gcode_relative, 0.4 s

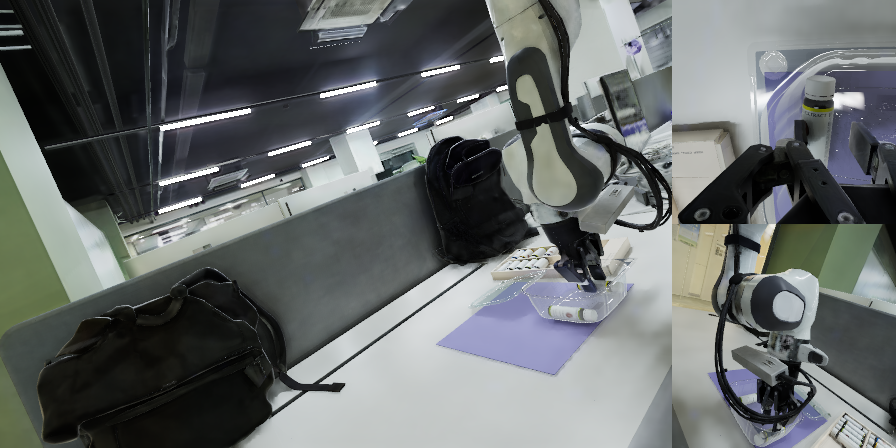R 410 -149 32, -2 -20 -98, 11 97 -20, 34. Camera 60 579 377, 86 -51 -5, -49 -79 -38

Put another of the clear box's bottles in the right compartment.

G91 G1 X0.3 Y-0.2 Z0.1 A0.1 B0.2 C0.1 S0.0
